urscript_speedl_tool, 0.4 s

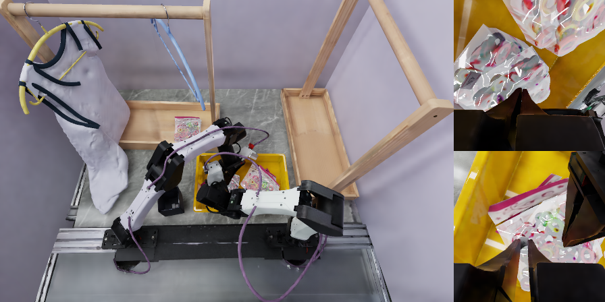R -36 882 299, -29 65 70, 92 -2 39, 10. L 16 885 334, 29 82 -49, 42 -57 -71, 2. Camera 936, 1 88 47, 100 -1 0

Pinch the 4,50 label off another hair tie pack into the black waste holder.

speedl(in_tool([0.070, 0.005, -0.109, 0.05, 0.13, 0.09]), a=5) # right
rq_move(255) # right
speedl(in_tool([0.003, 0.003, -0.005, 0.00, 0.02, 0.01]), a=5) # left
rq_move(251) # left
